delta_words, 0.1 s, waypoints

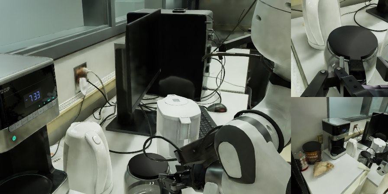R 68 477 636, -56 42 71, 78 -2 62, 57. Camera 522, 0 38 93, 100 0 0

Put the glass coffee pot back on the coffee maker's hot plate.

R left 11 down 23 away 7 tipaway 2 tipleft 3 close 1
